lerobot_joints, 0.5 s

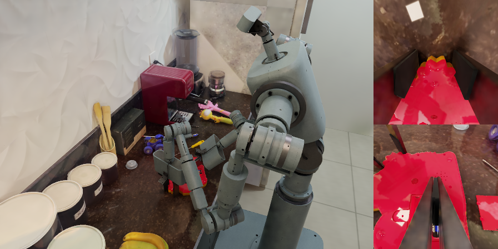R joints 132 -98 -145 -104 -16 76 29, 323 92 46, 66 34 -67, 45 -89 -1, 0. L joints -125 -95 135 -119 -2 127 -118, 356 216 15, -1 0 -100, 95 -32 -1, 48. Camera -27 995 948, 31 -77 -56, -93 -37 0
{"right_j1.pos": 132.1, "right_j2.pos": -98.1, "right_j3.pos": -144.7, "right_j4.pos": -104.4, "right_j5.pos": -16.2, "right_j6.pos": 76.1, "right_j7.pos": 28.6, "right_grip.pos": 0, "left_j1.pos": -124.9, "left_j2.pos": -94.6, "left_j3.pos": 134.9, "left_j4.pos": -118.8, "left_j5.pos": -2.1, "left_j6.pos": 126.8, "left_j7.pos": -118.0, "left_grip.pos": 54}

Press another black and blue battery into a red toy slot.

{"right_j1.pos": 132.6, "right_j2.pos": -98.6, "right_j3.pos": -144.5, "right_j4.pos": -103.7, "right_j5.pos": -16.3, "right_j6.pos": 76.2, "right_j7.pos": 28.8, "right_grip.pos": 0, "left_j1.pos": -125.2, "left_j2.pos": -94.6, "left_j3.pos": 134.6, "left_j4.pos": -118.7, "left_j5.pos": -2.0, "left_j6.pos": 126.7, "left_j7.pos": -118.8, "left_grip.pos": 3}
